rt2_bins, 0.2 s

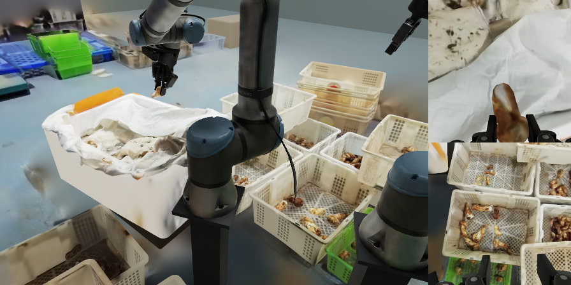R 499 -206 752, 13 33 -93, 93 -36 0, 50. L 365 566 567, -9 28 -96, 49 85 20, 33. Camera -580 16 979, 81 28 -52, 33 -94 0

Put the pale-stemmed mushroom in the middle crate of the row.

0 128 128 128 128 128 128 111 165 102 124 128 131 125 159
